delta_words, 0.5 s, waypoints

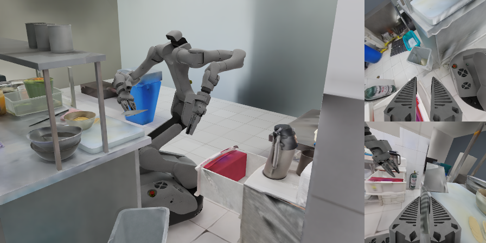R -304 611 1830, 37 39 -85, -85 -23 -48, 28. L 42 680 1688, -36 84 -40, -31 29 90, 49. Base. Camera 683, 0 34 94, 100 0 0

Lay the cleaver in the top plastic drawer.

R right 138 down 38 near 58 tipaway 10 ccw 18 tipleft 20 close 28 L left 49 up 48 away 36 tipnear 1 cw 28 tipleft 4 open 2 B500500500
